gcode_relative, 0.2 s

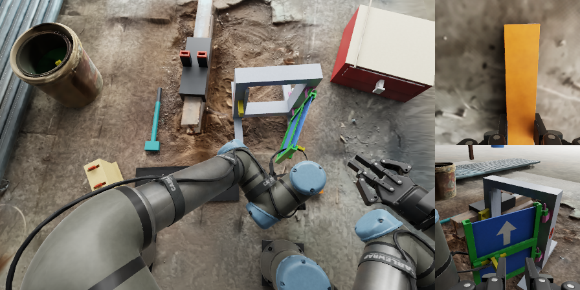R 295 -368 272, 70 62 -35, 67 -74 2, 22. L 242 -291 21, 1 -17 -98, 99 10 -1, 27. Camera 159 -57 831, 27 6 -96, 8 -100 -4

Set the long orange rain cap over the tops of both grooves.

T2 G91 G1 X0.2 Y0.1 Z-1.1 A0.0 B0.0 C0.0 S0.0
